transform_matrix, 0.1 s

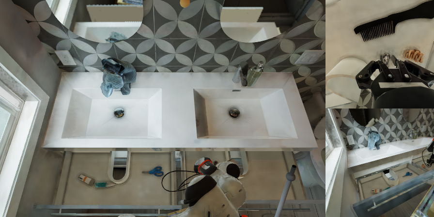R 246 -509 -242, 16 -4 -99, 53 85 5, 35. Camera 86 -133 1098, 44 -11 -89, -25 -97 0
matrix: -0.831 0.532 0.163 0.246 0.532 0.846 -0.044 -0.509 -0.162 0.050 -0.986 -0.242; gripper: 0.035

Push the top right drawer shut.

matrix: -0.831 0.532 0.164 0.235 0.533 0.845 -0.042 -0.504 -0.161 0.053 -0.986 -0.179
